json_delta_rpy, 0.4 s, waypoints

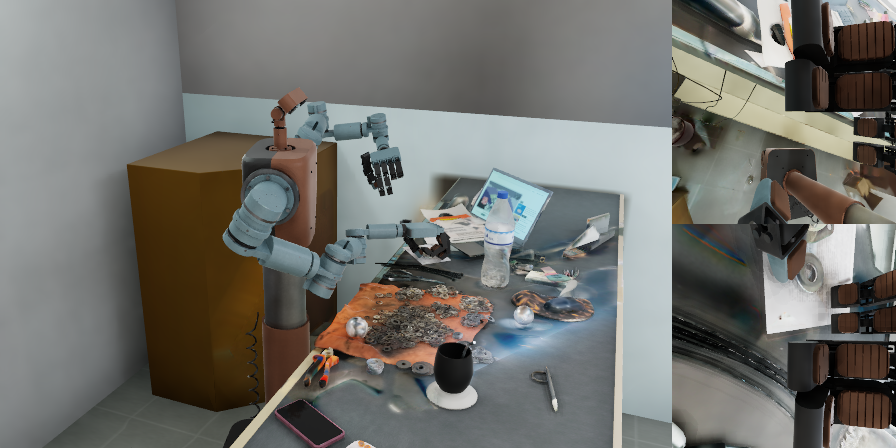R 464 95 15, 6 -1 -100, -99 10 -6, 43, tips -72 -72 109, -80 -124 116, -58 -137 114, -14 -82 62, 5 -92 52. L 289 413 141, 12 6 -99, 47 -88 0, 83, tips -75 65 114, -92 160 115, -68 172 112, -12 82 61, 8 92 54. Base. Head -6 49. Camera 381 -1916 850, -10 93 -34, 99 11 0

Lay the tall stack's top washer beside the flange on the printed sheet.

{"right": {"position": {"x": 0.6, "y": 0.0, "z": 18.0}, "rotation": {"roll": 0.4, "pitch": -0.1, "yaw": -0.1}, "grip": 0.41, "thumb": {"thumb_x": -0.6, "thumb_y": 3.8, "thumb_z": 2.9}, "index": {"index_x": -5.4, "index_y": -11.0, "index_z": 2.3}, "middle": {"middle_x": -5.1, "middle_y": -11.2, "middle_z": 1.7}, "ring": {"ring_x": 0.0, "ring_y": 0.1, "ring_z": -0.3}, "little": {"little_x": 0.0, "little_y": -0.1, "little_z": 0.3}}, "left": {"position": {"x": -0.1, "y": 0.1, "z": 0.0}, "rotation": {"roll": 0.1, "pitch": 0.1, "yaw": -0.1}, "grip": 0.57, "thumb": {"thumb_x": 0.6, "thumb_y": 0.2, "thumb_z": -0.2}, "index": {"index_x": 0.1, "index_y": -0.3, "index_z": 0.0}, "middle": {"middle_x": 0.2, "middle_y": -0.5, "middle_z": 0.1}, "ring": {"ring_x": 0.0, "ring_y": 0.0, "ring_z": -0.1}, "little": {"little_x": 0.0, "little_y": -0.1, "little_z": -0.2}}, "head": {"pan": -0.1, "tilt": -0.1}}
